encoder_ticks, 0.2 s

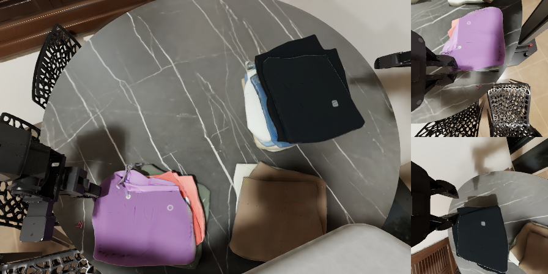R joints -126 -68 117 -80 59 -63 19, 548 -438 310, 48 8 -87, -3 100 8, 45. L joints -114 69 -131 -99 -43 -58 -34, 359 342 118, -1 -9 -100, 12 99 -9, 9. Camera 164 62 844, 41 -5 -91, -12 -99 0
617,1269,3377,1133,2723,1329,2265,45,753,2834,557,922,1557,1393,1656,9

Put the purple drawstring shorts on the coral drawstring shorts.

617,1269,3377,1133,2723,1329,2265,46,751,2835,557,922,1559,1391,1654,30
